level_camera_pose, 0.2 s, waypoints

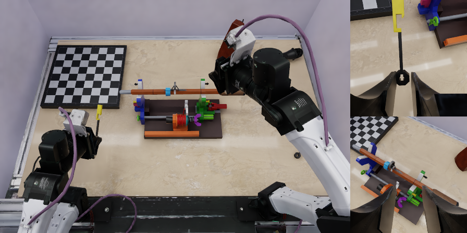R 110 603 464, -51 32 80, 84 1 54, 37. L -264 815 364, 26 48 84, 97 -12 -23, 20. Camera 957, -1 88 48, 100 1 0
R527651366449532580584501554037 L434704341526548584597488477020

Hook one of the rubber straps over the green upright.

R526648361439545565577513563038 L441698345529535589596487474009
